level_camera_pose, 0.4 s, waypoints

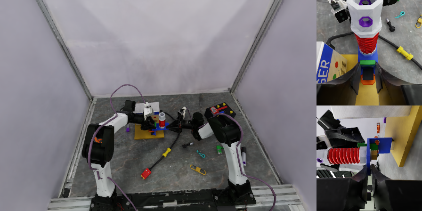R 52 803 517, -99 2 16, 1 100 -2, 6. L -35 774 515, 93 35 8, 8 -1 -100, 31. Camera 893, -1 76 66, 100 2 0
R513701379401502516501600498006 L491694379593535508508499400031

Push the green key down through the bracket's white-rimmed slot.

R510701379401503516503600498000 L491696379593535507508499400000
